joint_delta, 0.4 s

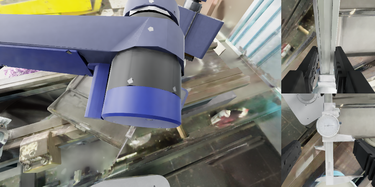R joints 43 78 14 -62 109 105 -92, 581 -122 202, -31 23 -92, 54 84 3, 56. L joints -53 104 -3 -86 -91 87 112, 494 -62 142, 18 -11 -98, 53 85 1, 14. Base. Head -6 60. Camera 330 -9 491, 50 -10 -86, -9 -99 7

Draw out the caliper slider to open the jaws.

R500500500500500500500501 L500500500500500500500486 B502497523 E501500
